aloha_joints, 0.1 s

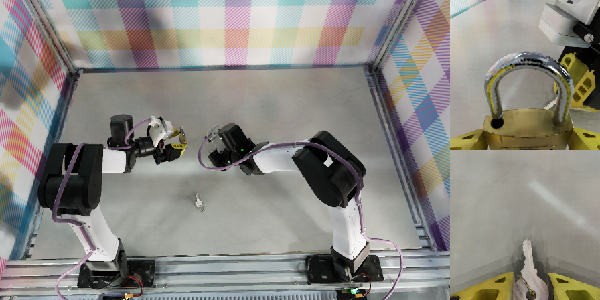R joints 43 117 64 6 0 1, 365 35 19, 49 46 -74, 68 -73 0, 18. L joints -3 102 40 27 57 32, 374 147 95, 40 -86 -32, -91 -42 -2, 47. Camera -174 22 948, 51 -1 -86, -2 -100 0
[-0.050, 1.788, 0.707, 0.472, 0.996, 0.559, 0.51, 0.751, 2.049, 1.119, 0.098, -0.003, 0.009, 0.20]

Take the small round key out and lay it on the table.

[-0.050, 1.788, 0.707, 0.472, 0.996, 0.559, 0.02, 0.751, 2.049, 1.119, 0.098, -0.003, 0.009, 0.60]
